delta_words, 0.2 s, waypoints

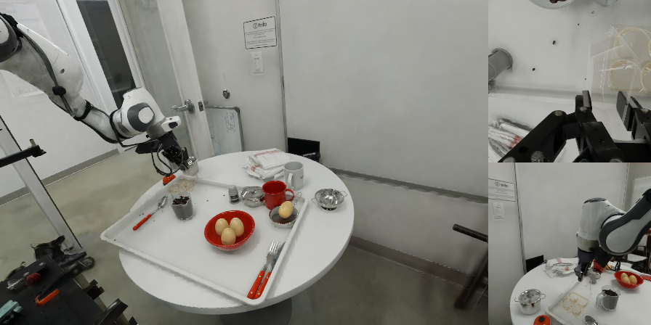R -311 434 869, 26 96 8, -84 19 51, 29. Camera 585, -7 46 89, 99 14 0

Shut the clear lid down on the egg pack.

R left 7 down 3 away 13 tipnear 8 cw 1 tipright 13 close 29
